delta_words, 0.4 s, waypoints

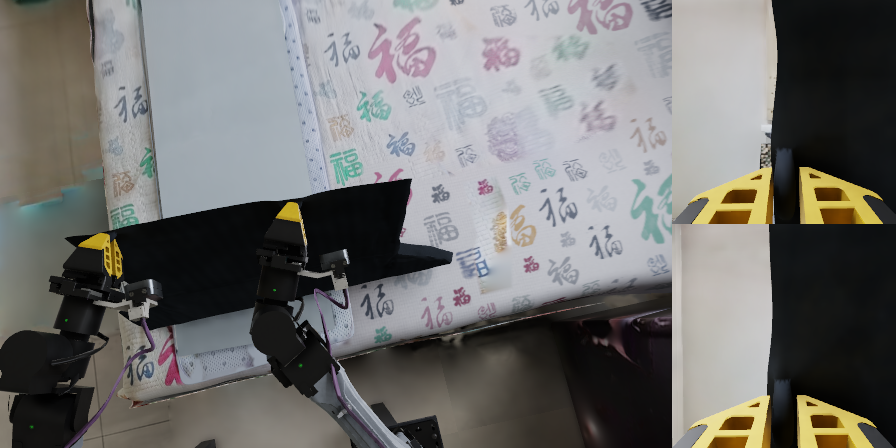R -61 679 172, 19 -14 97, 0 99 15, 9. L -338 682 124, 17 9 98, 3 100 -9, 9. Camera 1200, 1 98 22, 100 -1 0

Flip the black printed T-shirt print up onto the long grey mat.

R left 19 down 3 away 91 tipaway 5 ccw 3 tipleft 2 close 8 L left 15 up 4 away 83 tipaway 8 cw 1 tipleft 2 close 9
